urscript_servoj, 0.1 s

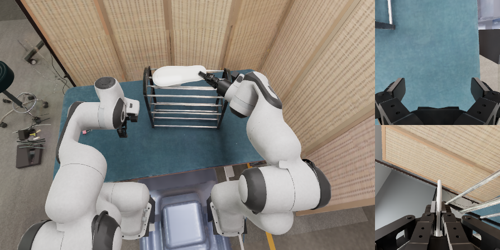R joints 4 -21 -5 -147 113 125 -111, 534 -111 432, 66 75 -6, 25 -30 -92, 4. L joints 0 -41 -1 -154 1 112 45, 323 252 308, -2 1 -100, -100 0 2, 85. Camera -131 -6 1204, 46 -3 -89, -3 -100 2
servoj([0.0737, -0.3692, -0.0828, -2.5743, 1.9729, 2.1887, -1.9354]) # right
rq_move(242) # right
servoj([0.0085, -0.7214, -0.0130, -2.6911, 0.0089, 1.9509, 0.7860]) # left
rq_move(0) # left

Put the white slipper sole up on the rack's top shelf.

servoj([0.0739, -0.3636, -0.0818, -2.5744, 1.9735, 2.1870, -1.9413]) # right
rq_move(255) # right
